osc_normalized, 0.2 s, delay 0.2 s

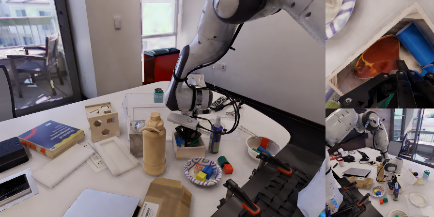R 536 -101 28, -6 10 -99, 97 24 -4, 0. Camera 35 516 639, 65 -60 -47, -67 -75 2

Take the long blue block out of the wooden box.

[-0.002, 0.000, 0.000, 0.000, 0.000, 0.000, 1.00]
